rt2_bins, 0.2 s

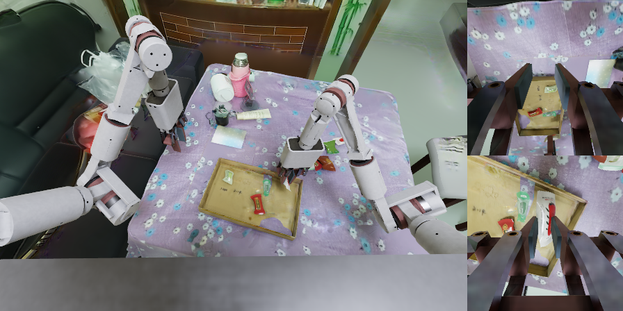R 428 -175 100, 1 3 -100, 5 -100 -3, 17. L 498 145 197, 1 -1 -100, 95 -30 1, 30. Base. Head 0 57. Camera 117 1 716, 54 -2 -84, -1 -100 1

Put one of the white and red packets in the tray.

0 117 125 88 125 130 127 214 128 128 128 128 128 128 156 128 128 128 128 128
